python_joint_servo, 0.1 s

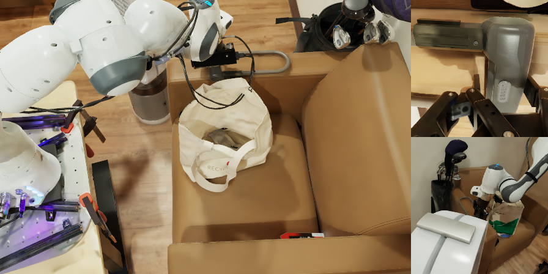R joints -7 55 31 -101 -50 154 -25, 616 281 18, 15 10 -98, -97 21 -12, 54. Camera 360 -536 1112, 12 45 -89, 96 -28 -1
arm.servo_j([-0.123, 0.964, 0.534, -1.758, -0.875, 2.680, -0.430])
arm.gripper.move(0.054)

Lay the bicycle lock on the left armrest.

arm.servo_j([-0.128, 0.963, 0.538, -1.764, -0.871, 2.674, -0.436])
arm.gripper.move(0.020)
